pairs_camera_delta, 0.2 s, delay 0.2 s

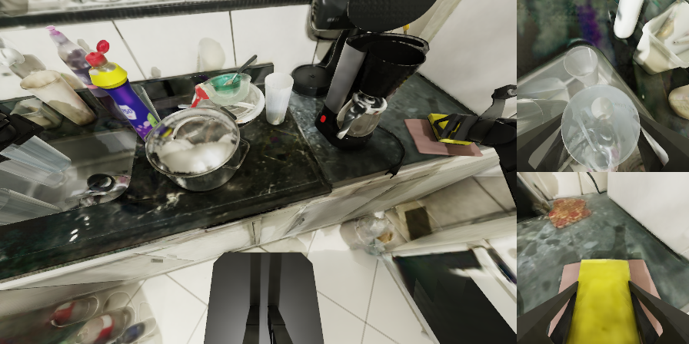R 606 -150 518, 13 -42 90, 99 13 -8, 73. L -697 -78 481, -53 24 81, 35 -81 47, 83. Base. Camera 579, 0 -51 -86

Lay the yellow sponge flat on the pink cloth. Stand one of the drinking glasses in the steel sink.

R: position x=+7 y=+5 z=+12 rotation rx=-0.1 ry=+0.3 rz=+0.5 grip=-7 | L: position x=-3 y=+22 z=+43 rotation rx=-0.2 ry=+0.0 rz=+0.0 grip=-13 | base forward=+0 left=+0 turn_left=+0.0
